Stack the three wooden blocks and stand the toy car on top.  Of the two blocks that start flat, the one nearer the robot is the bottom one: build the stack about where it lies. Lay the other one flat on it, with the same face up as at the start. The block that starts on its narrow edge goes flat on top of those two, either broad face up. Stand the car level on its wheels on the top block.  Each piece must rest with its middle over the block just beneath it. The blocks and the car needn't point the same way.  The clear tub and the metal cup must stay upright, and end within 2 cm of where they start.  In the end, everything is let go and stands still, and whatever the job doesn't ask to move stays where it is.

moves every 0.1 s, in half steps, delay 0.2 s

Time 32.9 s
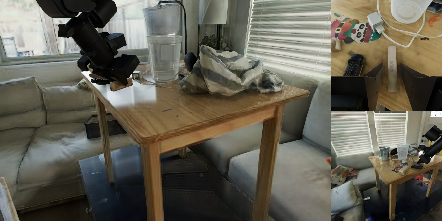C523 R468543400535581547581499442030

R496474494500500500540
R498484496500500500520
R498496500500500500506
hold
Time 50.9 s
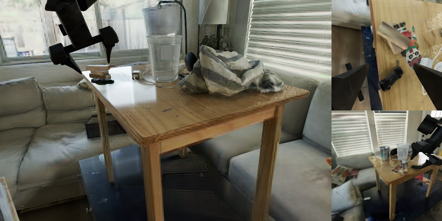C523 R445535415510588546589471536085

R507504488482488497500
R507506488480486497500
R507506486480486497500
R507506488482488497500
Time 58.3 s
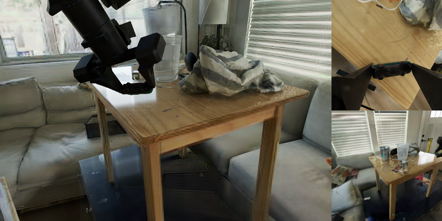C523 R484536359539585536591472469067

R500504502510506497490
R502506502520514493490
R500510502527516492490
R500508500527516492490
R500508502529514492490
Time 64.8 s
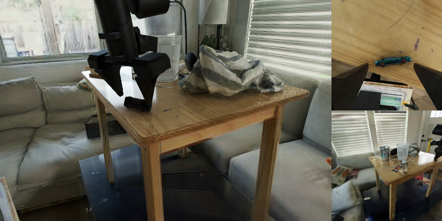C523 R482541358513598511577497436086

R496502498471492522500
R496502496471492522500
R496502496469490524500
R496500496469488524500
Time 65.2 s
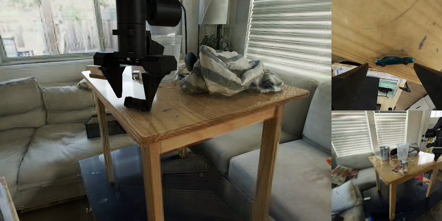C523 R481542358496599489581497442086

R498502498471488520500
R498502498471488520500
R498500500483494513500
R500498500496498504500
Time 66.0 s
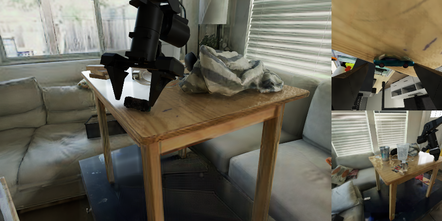C523 R481543357480591463587499451086

R506508502500502500500
R516512507500504500500
R514512507
R508508504
R504506504
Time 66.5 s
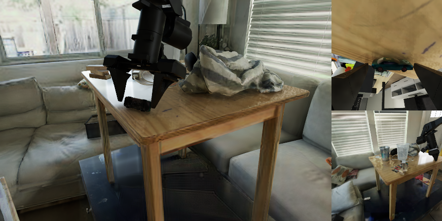C523 R482544357480591463587499450086

R504506504
R502504504
R500502502
R500502502
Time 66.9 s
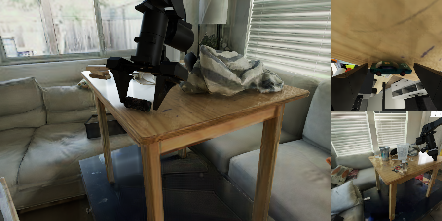C523 R483545358479591463586499450086

R502502502500500500460
R502502500500500500460
R500500500500500500460
R500500500500500500460
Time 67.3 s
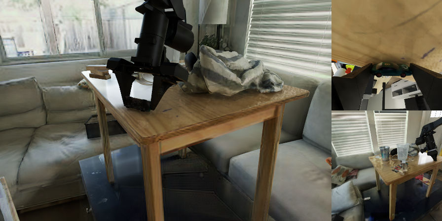C523 R484546358479591463586499450069

R500500502500500500460
R500500500500500500460
hold
hold
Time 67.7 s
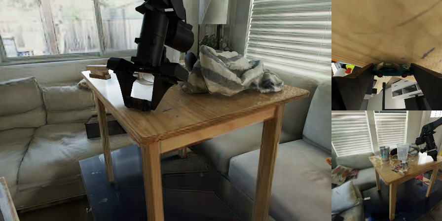C523 R483546358479591463586499450066

R498494498
R494488498
R486484493
R481484489
R479484487
R481482487
R484486491
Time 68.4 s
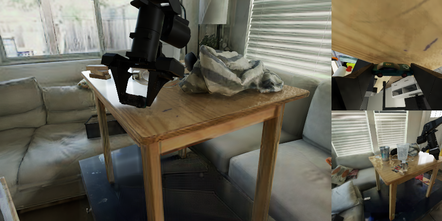C523 R481542357479590463586499450066

R492492496
hold
hold
hold
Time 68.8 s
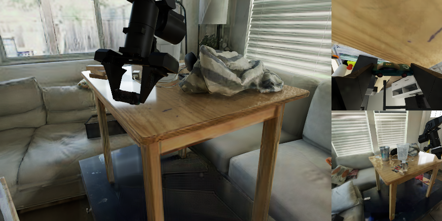C523 R478540355479590463586499450066

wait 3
R499500510504500496490
R498500540511496489490
R493500582523490479490
R485496619534484474490
R473486647544478471490
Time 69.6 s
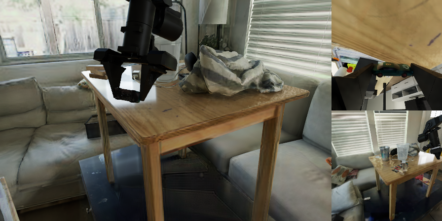C523 R478540360484593467587497451066

R454474668552474469490
R433460678560472471490
R415444677564472476490
R398432662561470484490
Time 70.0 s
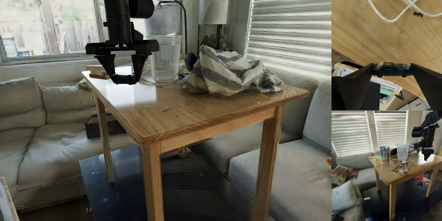C523 R471537390507600498593492464066

R392426640557470489490
R397430610549472493490
R415446575536480496490
R445466543522488499490
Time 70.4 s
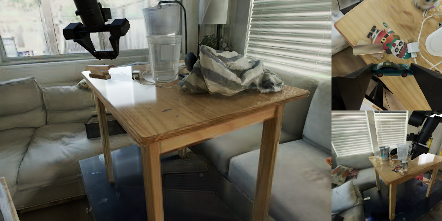C523 R451524421514591540598494480066

R477486517510496501490
R498496502
hold
hold
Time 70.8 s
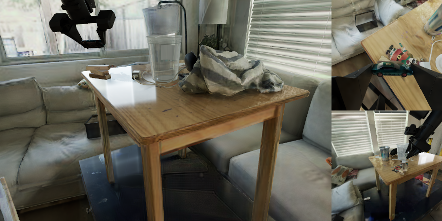C523 R441519429511584553599495487066

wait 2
R500504502512500499490
R500512502524502497490
R502514502532502498490
R502510502534502498490
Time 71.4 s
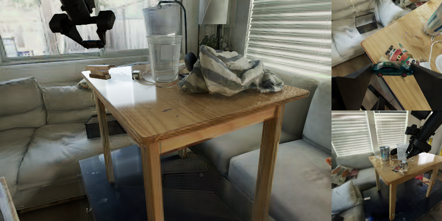C523 R442519429512581557599495486066

R500508502536500498490
R500510502536500498490
R500512502536500498490
R500510502534500498490
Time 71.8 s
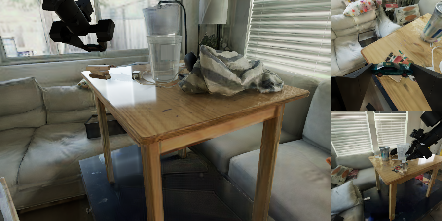C523 R442522430514565575599498484066

R498506502520498499490
R498506500518498497490
R500506502524498495490
R500508500522500497490
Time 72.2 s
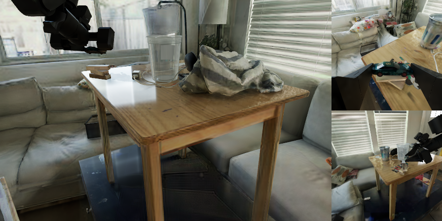C523 R442523430514549586599500484066

R500506500520498499490
R500506500520498497490
R500508500520498497490
R500506500514498499490
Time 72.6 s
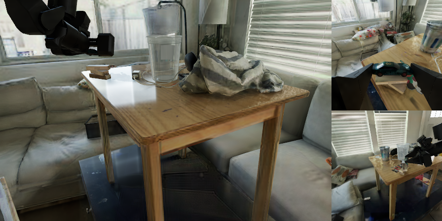C523 R442525430514535593599501485066

R498506500514498497490
R498506500518498497490
R498508500520498497490
R500504500514498497490
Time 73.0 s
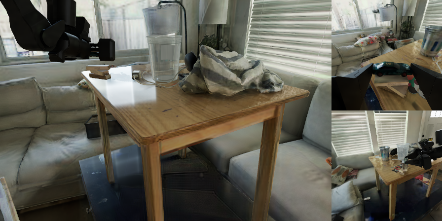C523 R442526431513524596599501486066

R500506498514498497490
R500508500518496497490
R498508500520496495490
R500506498514498497490
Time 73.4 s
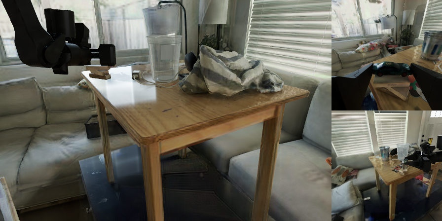C523 R442527431512512598599500488066

R500502500506500498490
hold
hold
hold
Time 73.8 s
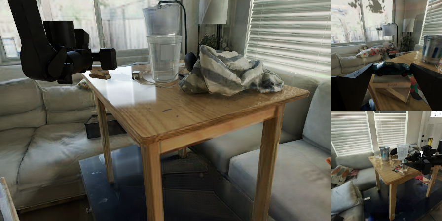C523 R442528431511504599599500489066

hold
R500504500
R502508502
R500508504
R500504504
R500506502
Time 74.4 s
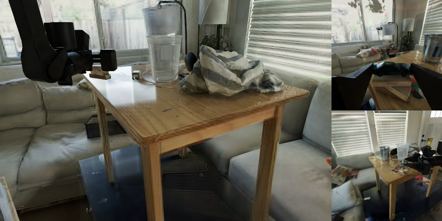C523 R442529431511504599599500489066

R500506504502500498490
R500508504
R502508504
R502508504
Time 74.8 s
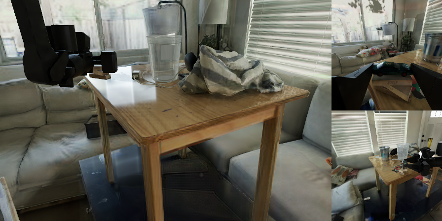C523 R442530432511503599599499489066

R500506504
R500504502
R500506502
R500506504
